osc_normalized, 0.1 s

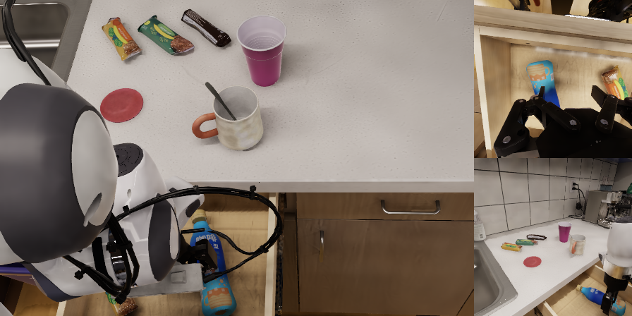R 363 0 -73, -7 -6 -100, -8 100 -5, 87. Camera -9 -201 841, 56 10 -82, 2 -99 -10

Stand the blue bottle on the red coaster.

[0.033, -0.017, 0.003, -0.005, 0.013, 0.022, -1.00]
